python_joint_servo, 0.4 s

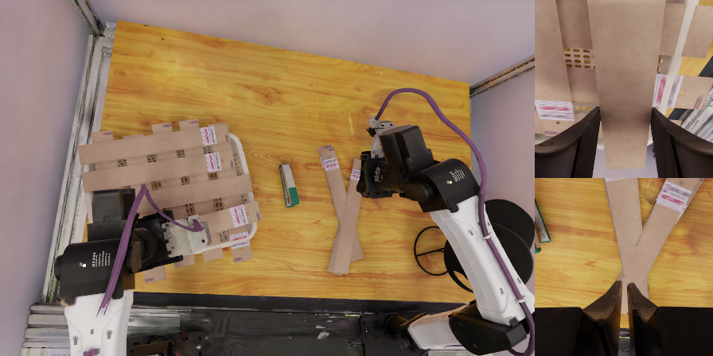R joints 21 114 110 -73 4 17, 373 -163 160, 23 1 -97, 8 -100 1, 5. L joints 5 85 75 -76 14 80, 262 318 157, 8 -25 -97, -97 -24 -2, 43. Camera 302 198 827, 13 -19 -97, -2 -98 19
right.servo_j([0.375, 1.993, 1.915, -1.270, 0.070, 0.290])
right.gripper.move(0.005)
left.servo_j([0.079, 1.487, 1.311, -1.327, 0.246, 1.399])
left.gripper.move(0.043)

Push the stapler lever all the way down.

right.gripper.move(0.004)
left.servo_j([-0.197, 1.335, 1.206, -1.279, 0.186, 0.839])
left.gripper.move(0.000)
